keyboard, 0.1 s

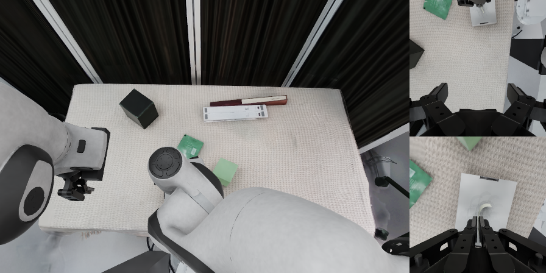R -70 768 118, 0 100 0, 28 0 -96, 3. L -253 526 122, -3 100 3, -2 2 -100, 85. Camera 849, 2 93 37, 100 -2 0

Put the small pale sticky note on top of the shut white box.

R> f3 x3
